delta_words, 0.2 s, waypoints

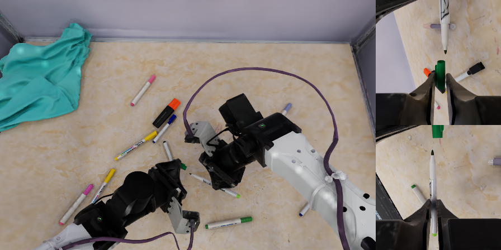R 64 659 102, -54 82 -18, 40 44 81, 9. L -30 662 140, 70 53 48, -26 81 -52, 13. Camera 747, 0 93 36, 100 1 0

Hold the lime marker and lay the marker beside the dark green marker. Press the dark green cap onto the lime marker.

R right 1 down 2 away 1 tipaway 0 close 9 L left 1 down 4 near 2 tipnear 1 tipleft 1 close 13
